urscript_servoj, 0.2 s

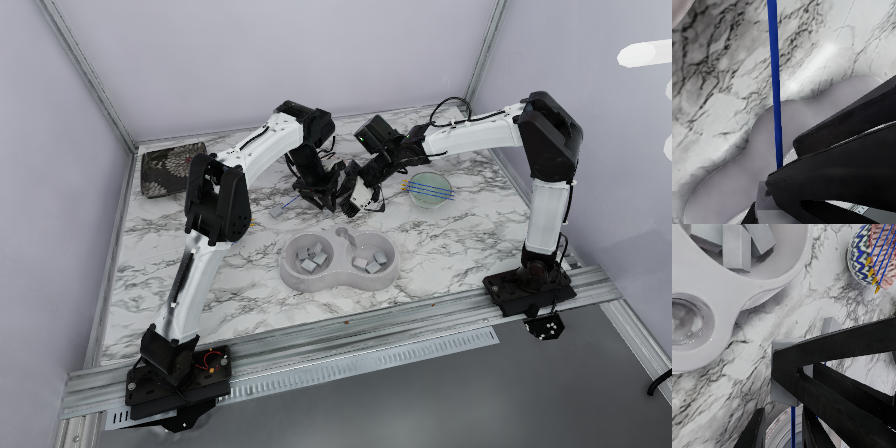R joints 44 109 73 -17 -25 -95, 294 -17 100, 11 68 -72, 49 60 63, 21. L joints -45 139 133 -85 24 -4, 278 18 101, -29 -27 -92, -60 -69 40, 23. Camera -263 151 768, 58 -16 -80, -27 -96 0
servoj([0.7737, 1.9028, 1.2821, -0.3040, -0.4316, -1.6636]) # right
rq_move(198) # right
servoj([-0.7907, 2.4340, 2.3183, -1.4753, 0.4221, -0.0656]) # left
rq_move(193) # left

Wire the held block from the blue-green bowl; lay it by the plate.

servoj([0.7031, 1.8322, 1.2713, -0.3794, -0.4587, -1.7076]) # right
rq_move(197) # right
servoj([-0.7959, 2.4359, 2.3215, -1.4953, 0.4221, -0.0602]) # left
rq_move(228) # left
